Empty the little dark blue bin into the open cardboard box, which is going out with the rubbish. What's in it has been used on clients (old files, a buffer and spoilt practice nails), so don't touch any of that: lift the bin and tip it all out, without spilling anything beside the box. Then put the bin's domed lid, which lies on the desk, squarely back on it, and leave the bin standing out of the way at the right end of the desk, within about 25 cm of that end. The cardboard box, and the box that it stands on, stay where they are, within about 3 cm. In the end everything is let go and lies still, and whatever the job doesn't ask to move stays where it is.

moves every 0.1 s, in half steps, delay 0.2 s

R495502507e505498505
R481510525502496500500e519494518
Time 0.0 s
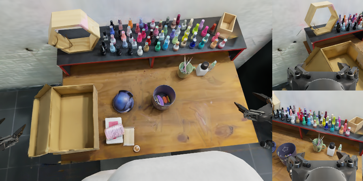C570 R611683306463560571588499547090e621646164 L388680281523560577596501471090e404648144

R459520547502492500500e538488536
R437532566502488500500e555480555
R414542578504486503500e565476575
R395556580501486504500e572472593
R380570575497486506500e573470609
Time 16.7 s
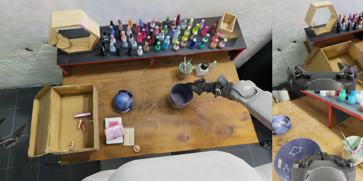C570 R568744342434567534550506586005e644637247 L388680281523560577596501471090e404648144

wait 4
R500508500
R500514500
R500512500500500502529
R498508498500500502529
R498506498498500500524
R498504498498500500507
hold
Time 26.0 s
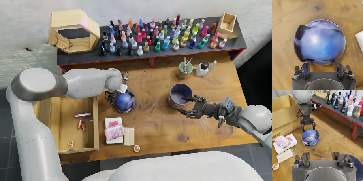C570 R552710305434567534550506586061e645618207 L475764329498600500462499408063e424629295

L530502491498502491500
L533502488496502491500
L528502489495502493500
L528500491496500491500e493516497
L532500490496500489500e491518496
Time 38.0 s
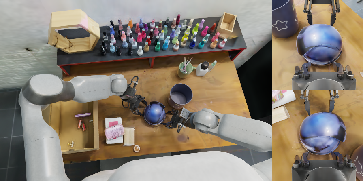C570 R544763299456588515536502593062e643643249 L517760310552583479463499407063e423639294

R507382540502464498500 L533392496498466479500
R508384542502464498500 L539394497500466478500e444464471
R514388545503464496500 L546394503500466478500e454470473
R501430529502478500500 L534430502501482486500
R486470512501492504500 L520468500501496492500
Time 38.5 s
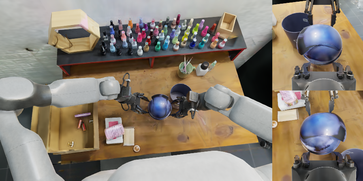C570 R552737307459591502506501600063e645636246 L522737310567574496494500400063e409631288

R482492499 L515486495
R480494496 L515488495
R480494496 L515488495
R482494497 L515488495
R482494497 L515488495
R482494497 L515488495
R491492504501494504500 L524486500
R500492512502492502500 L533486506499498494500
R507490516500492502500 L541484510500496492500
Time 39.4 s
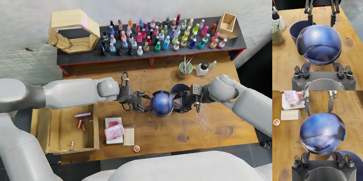C570 R553734309459591501503500600063e644636246 L523734311568573498497501400063e407630287

R505488517500490502500 L541486510500496492500
R505490519500490502500 L541486512501496492500
R505490517500490502500 L539486511501496492500
R505490515500492502500 L539484509500496492500
R496492509501494504500 L531486506501498492500
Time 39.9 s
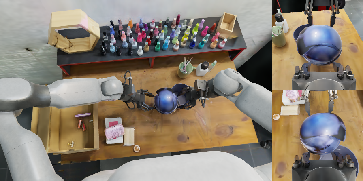C570 R559733314461592498498501600063e644636247 L529733314570571502501501400063e410632288

R496494511501494504500 L531488508501498492500e518494512
R502494513500492502500 L537488511501498492500e524494515
R507494518500492502500 L540488514501498494500
R505496517500492502500 L538488513501496492500
R505496515500492502500 L540488514501496492500
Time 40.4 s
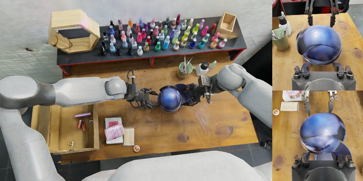C570 R564733318461592497495501600063e644636248 L534733317572569504505501400063e413633290

R503496515500492502500 L538488513500498492500
R503496515499494504500 L538488513501498492500
R498496510499494504500 L533488510501498494500e521496510
R499496508500494502500 L531488508501498494500e521494510
R496496511502494502500 L529486509501498492500
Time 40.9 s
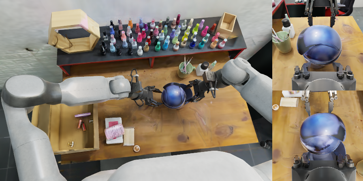C570 R569733322462592496492501600063e643637250 L540734320574567506508500400063e417635292

R494496509500494502500 L529488509501498492500
R495498507500494502500 L529488507501498494500
R495496507499494504500 L529486507
R493496505499494504500 L527486507501500494500
R491496504 L525488507501500494500
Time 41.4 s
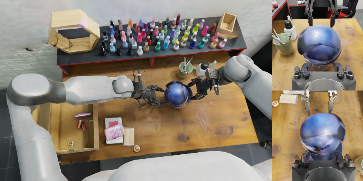C570 R572733325462592495489501599063e643637251 L543734322574566508510501401063e420636293

R491498504 L524488504501498494500
R491498504 L524486504501498494500
R489496502 L524486504501500494500e515494507
R489496504500494502500 L524486504e517494507
R489496504500494502500 L523486506501500494500
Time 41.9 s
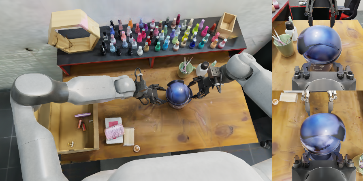C570 R574733326462592495488501599063e643637252 L545734323575565509512501401063e421637294

R487496504500494502500 L522486504
R489496502499494504500 L524488504
R489496502499496504500 L524486504501498494500
R489498502 L524486504501498494500
R487498502500494502500 L522486504
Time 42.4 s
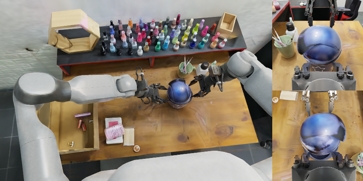C570 R576733328463593494487501599063e642638253 L547734325576565510513501401063e423637294

R489498504500494502500 L524486504
R487496502 L520486504
R484496497 L518486501
R482496497 L516486499
R482496497 L516486499
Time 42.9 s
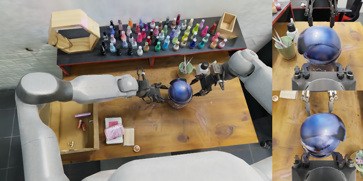C570 R578733329463593494486501599063e642638254 L549735326576564511513501401063e425637295

R482496497 L516486499
R482498497 L516486499
R482498497 L514486499
R482496497 L514486499
R482496497 L514486499
R485506495 L518496499
R487516493 L520504500
R487516493499498504500 L521502498
R487514493 L519500497
R487514495 L520500500
R493512495499498506500 L524496500500502498500
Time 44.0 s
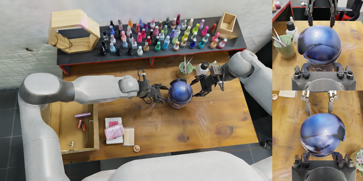C570 R578736329463593494486500599063e642638253 L549737326576565511514501401063e426639295

R495508495499498508500 L526492501
R493504495497498507500 L525490499500502500500
R493504495497498506500 L525490499e519492508
R493504495497498506500 L525490499500502500500
R491504496499496508500 L523490498
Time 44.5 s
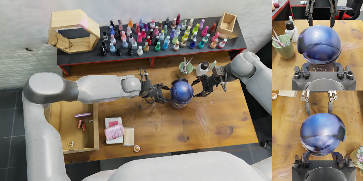C570 R581738329461592494487501599063e642638253 L552738326574566510513500401063e429639296

R491504494499496508500 L523490498500500500500
R491504494499498508500 L523490498
R491504494499498506500 L525490499500502500500
R491504494497498506500 L523490498
R491504496497498506500 L523490498500502500500
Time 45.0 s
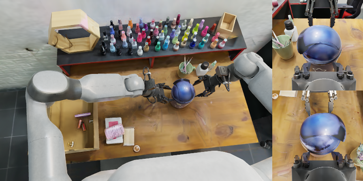C570 R583739330458590494486500599063e642638253 L554738326573568510513500401063e432638297

R489504496499496508500 L523490498
R489504496499496508500 L522490500500500500500e510508502
R489504496499498506500 L523490498
R489506496499498506500 L523490498500500500500
R489504496499496508500 L522490500500502502500
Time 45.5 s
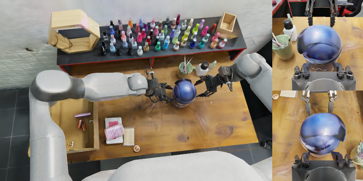C570 R585740330455589493486501599063e642639253 L556739327571570510513500401063e434638298

R491504496498498510500 L524488500500502502500
R487504495497498507500 L520490500
R485504495497498506500 L519490497e502508500
R480500496 L514490499
R480500496 L514488499
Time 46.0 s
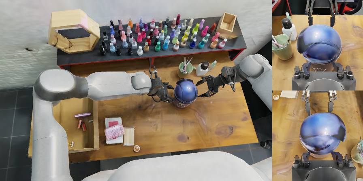C570 R586741330452588493487501599063e642639253 L557739327568573509513500401063e437638298

R478498496 L513488498
R478498496 L513490498
R478498496 L513490498
R478498496 L513490498
R478498496 L513488498
R487500495 L507494497
R494504497 L499498496
R502504498 L491498494
R508504500 L485500495
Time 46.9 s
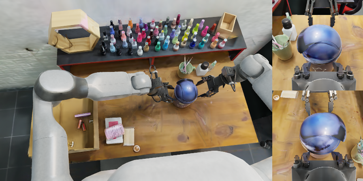C570 R586741330451587493486501599063e642639253 L557739327569572509513500401063e436639298

R514492503500498502527 L480498496500500500527
R516482503500500502527 L480490498500500500527
R515474507500500502519 L482484499500500500519
R513478508502500502505 L486488499500500500505
R511480498502518502500 L480486496
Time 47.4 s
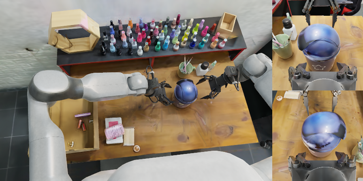C570 R589739329450586490485502599088e643638251 L553737326569571509513500401089e432637297

R512478482502534502500 L472480495
R514476468500538502500 L468476496
R513476464500538502500 L469476494
R509478465499538504500 L469478492e464490487
R507478463499538504500 L469478494e464490487
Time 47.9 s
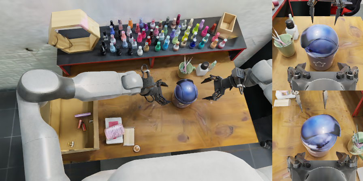C570 R590733327447585505511500599088e646632240 L547732325569571509512500401089e425633295

R503478462500540502500 L472474495
R499476461500540502500 L472474495
R495476460502538502500 L470474496
R495478462502538502500 L469474494
R497488473500522502500 L480484496
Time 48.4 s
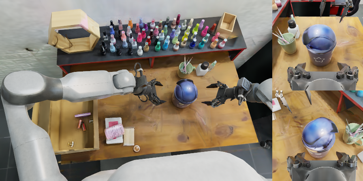C570 R589727320450583525545500589088e647624223 L540726324569571509513500401089e418630293

R500494488 L493496497
hold
hold
hold
hold
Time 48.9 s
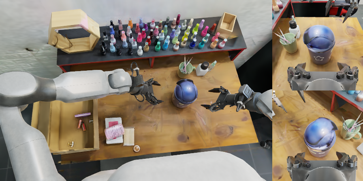C570 R589726317452583529553501585088e646620214 L537724323569571509512500401089e415628291

R495508495502508500500
R492518490502518500500
R489524482498516502500
R490524480498516502500
R491526482500518502500
R488528477500520502500
R489524482500518502500
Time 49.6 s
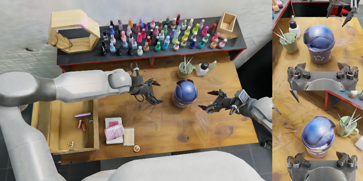C570 R587730315457582538566500575088e646619212 L537724323569571509512500401089e415628291

R485524481500516502500
R487526483500518502500
R485528481500520502500
R485526483500518502500
R481526484500516502500
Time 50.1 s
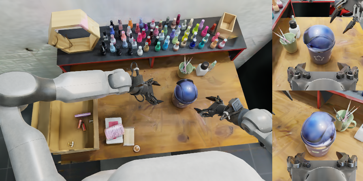C570 R585736313464581546579500562088e646618212 L537724323569571509512500401089e415628291

R480528488500516502500
R476530485500518502500
R478528486500516502500
R474528485500516502500
R478528490500518502500
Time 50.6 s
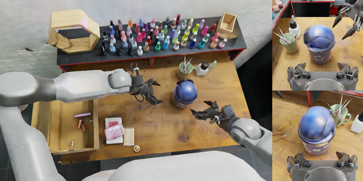C570 R582741311472580553588500548088e646620216 L537724323569571509512500401089e415628291

R472530487499516504500
R474528489500514502500
R476530489500516502500
R473530493500518502500
R473532491500516502500
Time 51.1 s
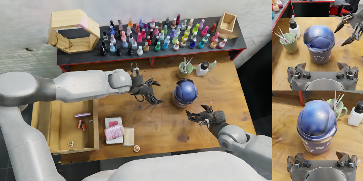C570 R579747311481579559595500531089e647624225 L537724323569571509512500401089e415628291

R471528493500514502500
R478520490498508502500
R477518494500506502500
R486518499502510502500
R482522497500510502500
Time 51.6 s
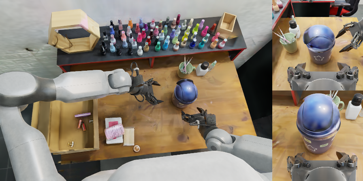C570 R575752311488578562598500519089e647631236 L537724323569571509512500401089e415628291

R484522497500510500500
R482520497500508500500
R485518495498508502500
R489516496498506502500
R490512500500506500500
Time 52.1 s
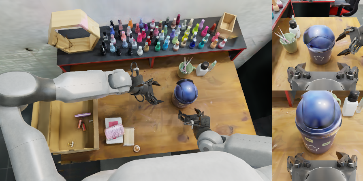C570 R573756311494578563600501509089e645637245 L537724323569571509512500401089e415628291

R490512500500506500500
R488512498500506500500
R490512498500506500500
R488512500500504502500
R490512500502504502500
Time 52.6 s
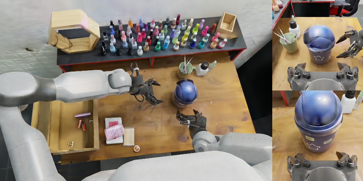C570 R571758311498577563600500503089e643641250 L537724323569571509512500401089e415628291

R494510501502506500500
R492512499500506500500
R488512500500506500500
R490512500500506500500
R488512500500504500500
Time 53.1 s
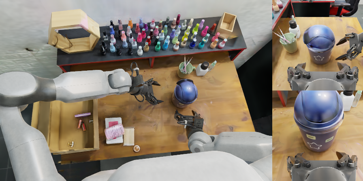C570 R571760312502577564600500497089e641644255 L537724323569571509512500401089e415628291

R492508500
R494504501
hold
hold
hold
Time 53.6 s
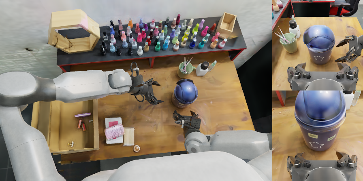C570 R569762312503577564600500495089e639647258 L537724323569571509512500401089e415628291

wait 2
R500504510
R502510521
R500508524
R499506526
R499508528
R500510533
R499506526
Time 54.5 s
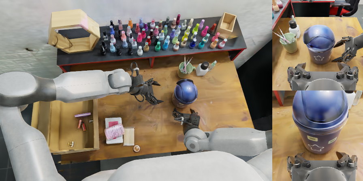C570 R570764316503577564600500495089e638648259 L537724323569571509512500401089e415628291

R501500525502504500500
R505498527500506500500
R510498532500514500500
R514496533502520500500
R506496521502512500500
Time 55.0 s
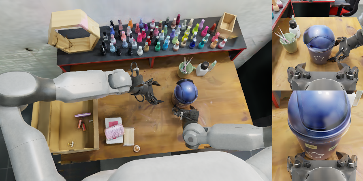C570 R572766322507577563599500489089e637650262 L537724323569571509512500401089e415628291

R507498520502512500500
R516498521500518500500
R517498528500522500500
R510496524502516500500
R510496522502514500500
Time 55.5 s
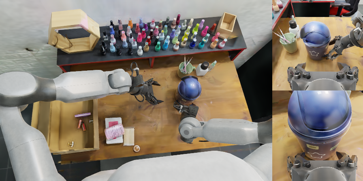C570 R576766327517577561596500473089e634652265 L537724323569571509512500401089e415628291

R516498521502518500500
R522496526502522500500
R516496523500518500500
R518496522502518500500
R520496522502520500500
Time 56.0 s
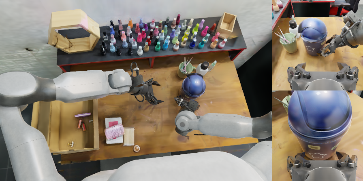C570 R580766332526577558591500458089e632654268 L537724323569571509512500401089e415628291

R523498521500520500500
R519498520502518500500e494516501
R521496518502518500500e494516499
R524502513500520500500
R528500513500522500500
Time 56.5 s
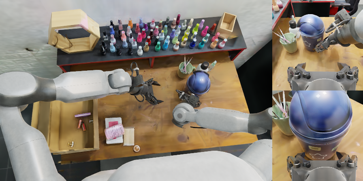C570 R585765337536577553582501443089e630656270 L537724323569571509512500401089e415628291

R522500514500518500500
R522498512500518500500
R526496513502520498500
R530496514502520498500
R520498512500514500500
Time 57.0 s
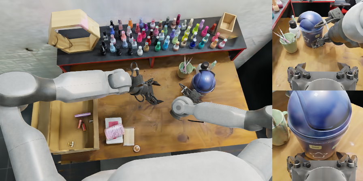C570 R592765339545577545571501429089e628658271 L537724323569571509512500401089e415628291

R523498508500512500500
R527496507502512500500e504506489
R533496506502512500500e507506485
R536500501500512500500
R537500497498508498500
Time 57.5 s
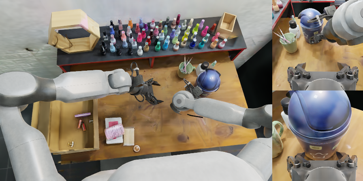C570 R598765341549577541562502422089e628659271 L537724323569571509512500401089e415628291

R537498499500506498500
R537500497
R539500497500504500500
R529498495
R529498497
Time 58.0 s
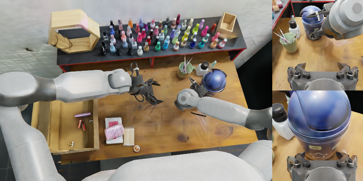C570 R605766340551577538558501419089e630658269 L537724323569571509512500401089e415628291

R529500495
R536498492
R538498493
R525498497
R523498496
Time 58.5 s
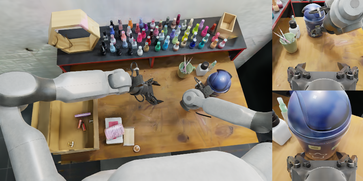C570 R612765340551577538558501418089e633656265 L537724323569571509512500401089e415628291

R527498495
R512482488e512496482
R491468482e509496485
R460442474500496500500
R451422466500492500500
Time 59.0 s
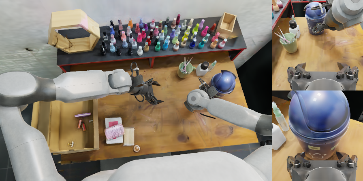C570 R614762338552577537557501418089e635653262 L537724323569571509512500401089e415628291

R452418475502478500500
R463424481502468500500
R481446482500476500500
R492460488502484500500
R499480496502492500500
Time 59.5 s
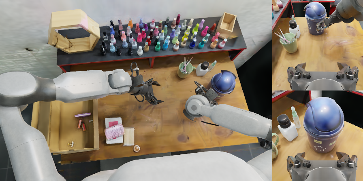C570 R604746331545577545571500429089e639648257 L537724323569571509512500401089e415628291

R503492496
hold
hold
hold
hold
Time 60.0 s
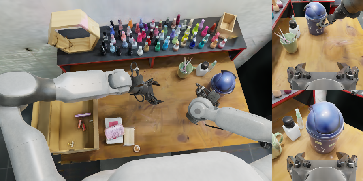C570 R603744330543577547573501431089e641645254 L537724323569571509512500401089e415628291

hold
hold
hold
hold
hold
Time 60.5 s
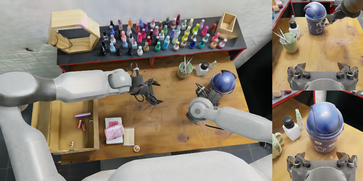C570 R603743330543577547573501432089e641645254 L537724323569571509512500401089e415628291

hold
hold
hold
hold
